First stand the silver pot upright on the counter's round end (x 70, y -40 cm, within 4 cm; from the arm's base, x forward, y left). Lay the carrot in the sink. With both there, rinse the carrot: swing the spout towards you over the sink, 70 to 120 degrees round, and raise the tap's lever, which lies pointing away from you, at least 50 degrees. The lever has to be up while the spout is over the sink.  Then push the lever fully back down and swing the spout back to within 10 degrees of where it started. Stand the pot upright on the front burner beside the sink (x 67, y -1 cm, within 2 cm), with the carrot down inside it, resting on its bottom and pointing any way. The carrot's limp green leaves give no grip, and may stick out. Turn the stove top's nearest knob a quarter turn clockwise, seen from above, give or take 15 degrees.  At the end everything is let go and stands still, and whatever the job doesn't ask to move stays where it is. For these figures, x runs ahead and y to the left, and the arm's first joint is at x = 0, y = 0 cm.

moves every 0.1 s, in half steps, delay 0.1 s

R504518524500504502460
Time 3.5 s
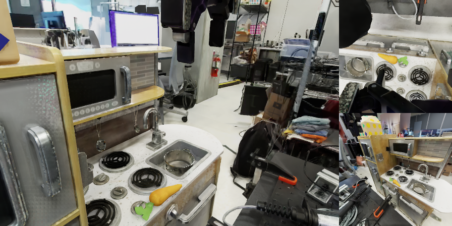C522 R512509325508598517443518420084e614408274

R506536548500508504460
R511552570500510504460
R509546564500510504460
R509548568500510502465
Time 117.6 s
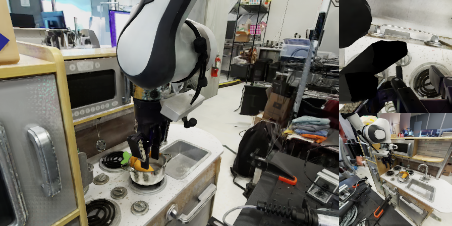C522 R491577358501600500451500413040e558431306

R494500504
R496500504
R496502504
R498502502
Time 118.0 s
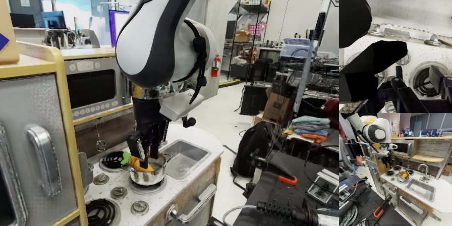C522 R490576358501600500452500412040e558431306

hold
hold
hold
hold
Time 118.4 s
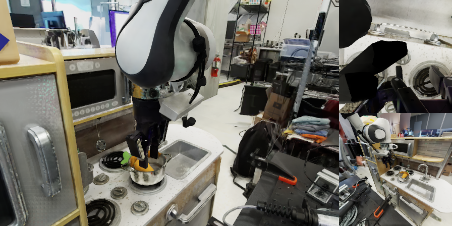C522 R490576358500600500452500413040e558431306

hold
hold
hold
hold
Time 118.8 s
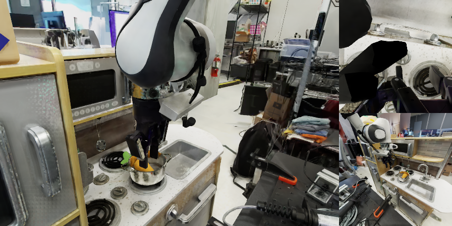C522 R490576358500600500452500413040e558431306

hold
hold
hold
hold
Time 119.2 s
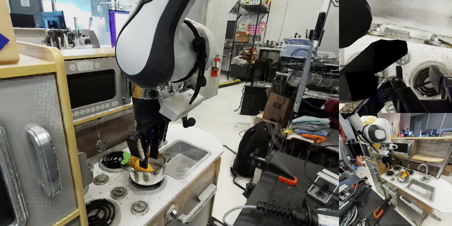C522 R490576359500600500452500413040e558431306

done
